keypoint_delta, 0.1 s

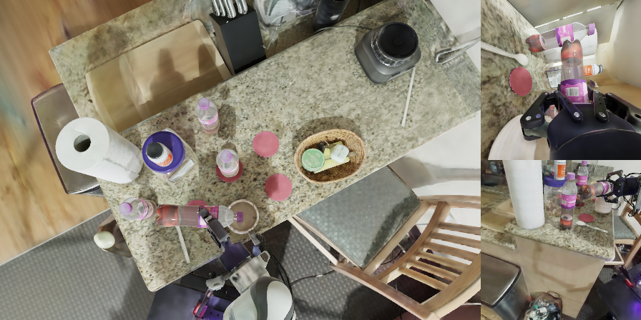R -100 930 3, -62 17 77, 5 -97 25, 59. Camera 1079, 0 99 16, 100 0 0

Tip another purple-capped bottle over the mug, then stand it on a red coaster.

R498479492512483508499559489
